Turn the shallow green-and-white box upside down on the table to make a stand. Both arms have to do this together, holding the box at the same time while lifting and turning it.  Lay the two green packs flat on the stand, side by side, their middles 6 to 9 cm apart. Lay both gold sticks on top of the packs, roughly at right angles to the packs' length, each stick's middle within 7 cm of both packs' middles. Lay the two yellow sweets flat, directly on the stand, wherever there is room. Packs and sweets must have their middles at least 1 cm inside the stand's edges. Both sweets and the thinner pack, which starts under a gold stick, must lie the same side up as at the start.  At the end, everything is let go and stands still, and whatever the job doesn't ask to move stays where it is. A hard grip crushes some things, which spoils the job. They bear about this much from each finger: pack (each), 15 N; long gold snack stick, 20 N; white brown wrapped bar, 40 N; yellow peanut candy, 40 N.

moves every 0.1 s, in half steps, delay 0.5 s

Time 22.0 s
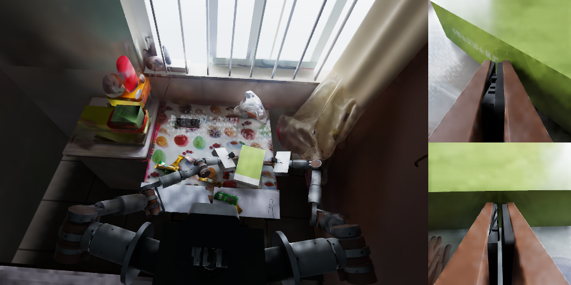C558 R579807403416548527531501595002e620768309 L537808414579549536542499409000e419756340

R506496496 L496494498
R510484495 L490480503
R514472495 L484466503
R511456491500500498500 L472452504500498500500
R505446488500500494500 L464442503500496502500e456512503
R480446471497500486500 L438448499496490504500e443522492
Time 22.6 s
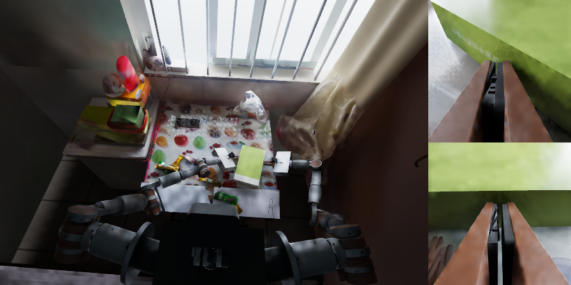C558 R579807403416548527531501595002e621768309 L538807413580549536542499409000e418756340

R459452459494500480500 L421454496496486504500
R438468445492500473540 L399466492494482506540
R419478434489500467540 L381482489493480509540
R412486429489500465540 L377494489492478507525
R408492427491500463521 L373500488493476509506
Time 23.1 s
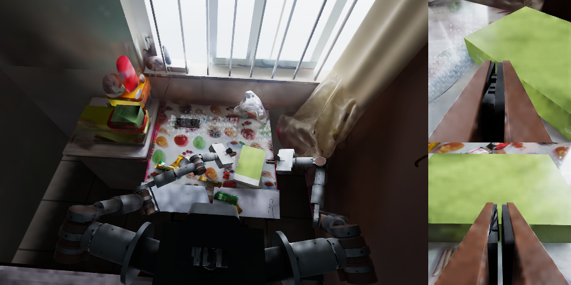C558 R579795400417550526530500595002e622769307 L531794413579549538544499410001e411759340

R406496427489500463506 L371504488493478509500
R406496431489500465500 L375502490492478507500
R404496429491498465500 L371504490493476509500e450520452
R404498429489498465500 L373506492493478511500e454516453
R408506427489500465500 L377510491493478509500
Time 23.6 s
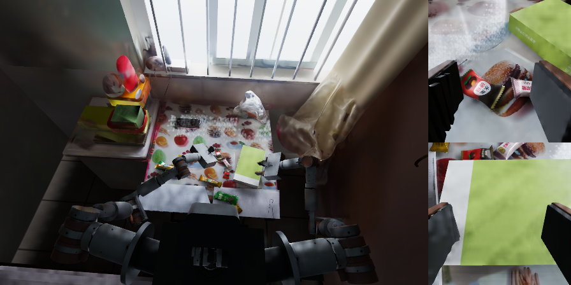C558 R560789383436574520532501595061e616771302 L502788411567557548559498420045e394767330

R406508427491500465500 L373514492493476509500
R417514434492498469500 L389520489493480509500
R428514445492498475500 L407522487494484506500
R451512462495500482500e457480513 L435518489496488504500
R466508475495500490500e477484516 L457514491498492502500
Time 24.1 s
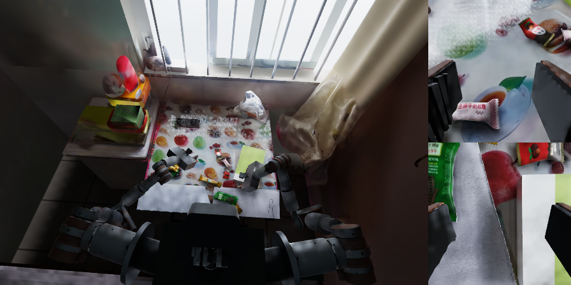C558 R536790363466594511533501594064e598769307 L467788409550565556575499434046e380772319

R487504491498498494500 L480506496
L496504498
hold
hold
hold
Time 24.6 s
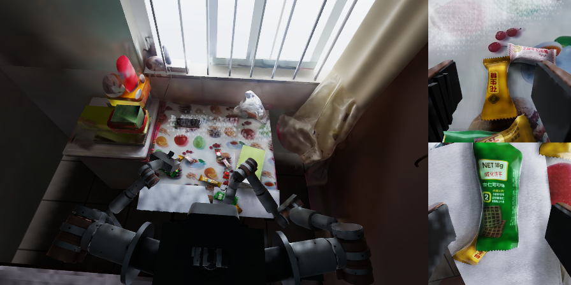C558 R519794349489599504534500594064e580764310 L443792406537571560585501447046e369774310

L504510504
L507518508
R500512502 L513534515
R502524504 L520546521500498500500
R506544504500498500495e528508500 L518548521498498500495
R508558505500496500495e536510499 L515542519498498500495
R510552503500496498495 L511532515500498500495
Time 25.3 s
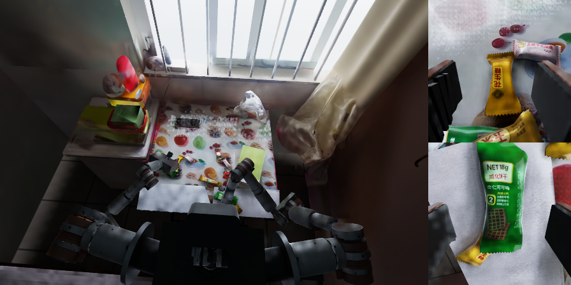C558 R518794348491600503533500594064e579764311 L442794406537571560585500448046e369774309

R504542500500498498495 L509524511500500500495
R502530500 L507516510500500500495
R502518498 L504510506500500500495
R500508498500500500495 L502506502500500500495
R500502500500500500495 L500500502500500500495
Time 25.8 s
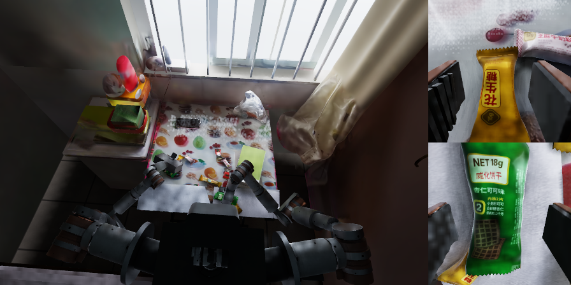C558 R518803350491599504531499595059e583765311 L446805411536571560586500449041e372775309

R502500500500500500495 L500500500500500500495
R500500500500500500495 L500500500500500500495
R500500500500500500495 L502500500500500500495
R500500500500500500495 L502500500500500500495
R500500500500500500495 L500500500500500500495
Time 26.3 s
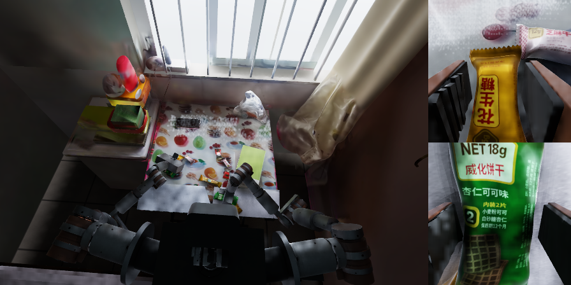C558 R518809350491600504531499595053e585766309 L447808412536571560586500449032e374775309

R500500500500500500495 L500500500500500500495
hold
hold
hold
hold
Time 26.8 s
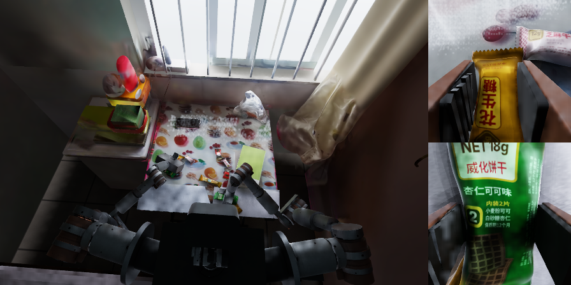C558 R519809350491600504531499595046e585766309 L447808413536571561586500449024e374775309

R500486500500500500495 L500486500500500500495
R500472500500500500508 L500472500500500500508
R500456502 L502456500
R498448502 L500448500
R498468502 L502468502
R498492502 L502492502
hold
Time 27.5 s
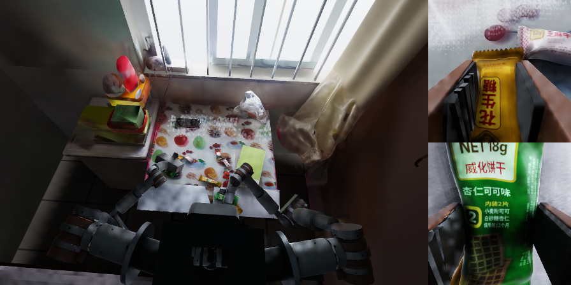C558 R519808349492600503530499595044e585766309 L447807413535571560586500449022e374775310

hold
R507492510
R514484521500498500500
R527470544500496500500
R541460563500496500500
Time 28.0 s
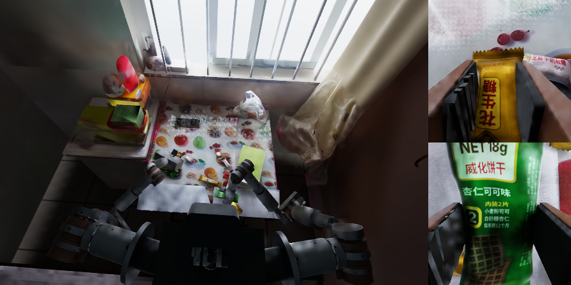C558 R519800350492600504530499595044e583764313 L447799413536571561586500449022e374774312

R555460584500496500500
R564464597500494500500
R568476607502494500500
R571486609502494500500
R570498605500494500500
R572504607500494500500
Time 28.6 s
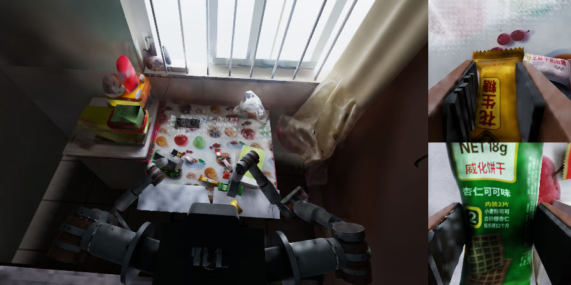C558 R526793360491600503527500596044e587760320 L447799413536571561586500449022e374774312

R568512599500494500500
R564518595500494500500
R550526572
R534530550500498500500
R518532527
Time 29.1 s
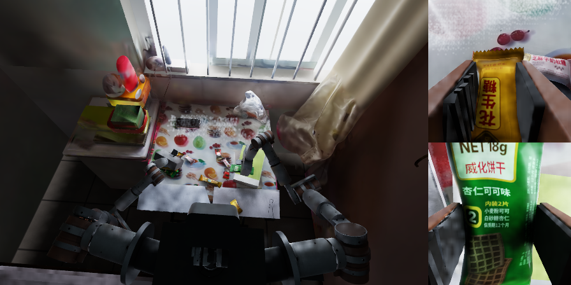C558 R544790387491600502520500598044e596750334 L447799413536571561586500449022e374774312

R507528510
R502520502
R500508500
R500504500
hold
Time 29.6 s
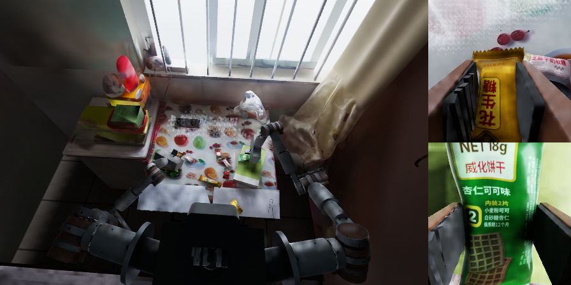C558 R557796407491600502515500599044e601743341 L447799413536571561586500449022e374774312

hold
hold
R500500500500500500514
R500500500500500500511
hold
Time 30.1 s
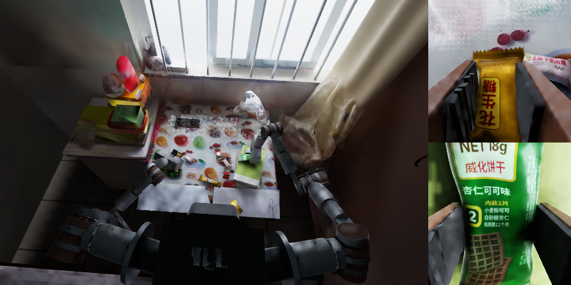C558 R557799408491600502516499599044e601743341 L447799413536571561586500449022e374774312

hold
hold
hold
R500490500
R500480500
R500468494500494500500 L512494497500504500500
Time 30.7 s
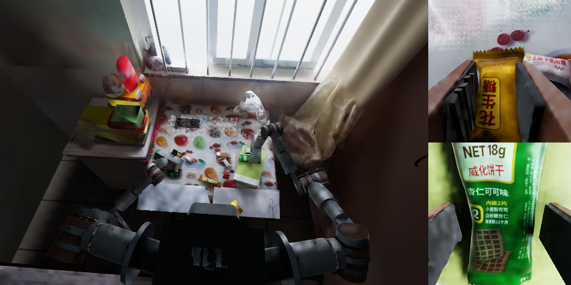C558 R557799408491600502516499599055e601743341 L447799413536571561586500449022e374774312

R497456486500490500500 L523486492500508500500
R493454462496474502500 L547474484500514500500
R490460443494458504500 L567464479500518500500
R488474419490444507495 L586462473502524500500
R487486405489432509495 L600464468502530500500
R486492399489430509495 L606476464500530500500
R486494393488428507500 L612484463500530500500
